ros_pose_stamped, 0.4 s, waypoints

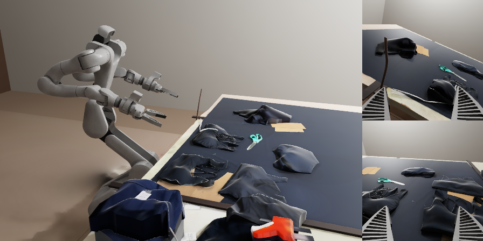R 215 -263 206, 93 0 -36, 0 -100 0, 119. L 218 247 202, 93 -3 -36, 10 -93 34, 119. Base. Camera 533 -1939 828, -12 93 -34, 99 13 0
right_pose: {position: {x: 0.2152, y: -0.2635, z: 0.2063}, orientation: {x: 0.826, y: -0.001, z: 0.564, w: 0.001}}
right_gripper: {position: 0.1190}
left_pose: {position: {x: 0.2180, y: 0.2468, z: 0.2022}, orientation: {x: 0.813, y: 0.141, z: 0.553, w: 0.115}}
left_gripper: {position: 0.1192}
base: {forward: 0.0000, left: 0.0000, turn_left: 0.000}

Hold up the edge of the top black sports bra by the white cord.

base: {forward: 0.0135, left: 0.0042, turn_left: 0.009}
